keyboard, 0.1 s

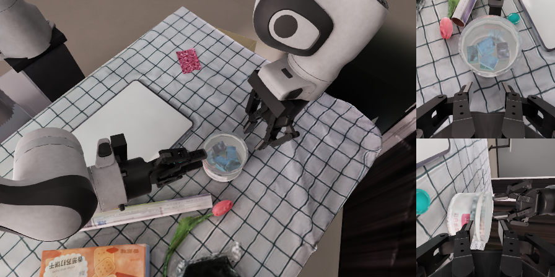R -26 546 219, 89 25 38, 23 -97 9, 36. L 105 547 277, -36 90 -22, -50 1 87, 40. Camera 621, 0 90 44, 100 0 0

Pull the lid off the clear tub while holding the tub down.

-
